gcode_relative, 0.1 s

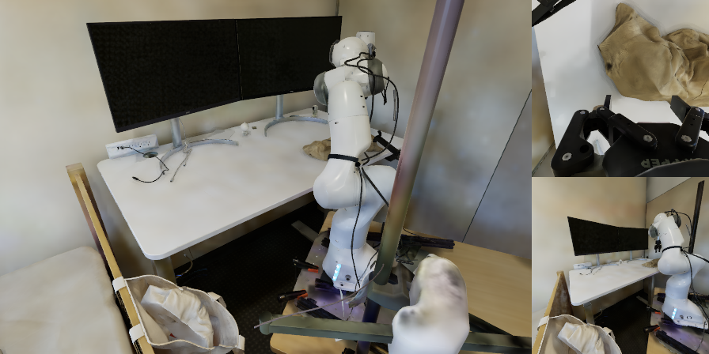R 121 -681 162, -2 -1 -100, 43 90 -2, 88. Camera -54 761 609, 35 -79 -51, -91 -41 0

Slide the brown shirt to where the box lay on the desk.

G91 G1 X-0.3 Y-0.1 Z0.3
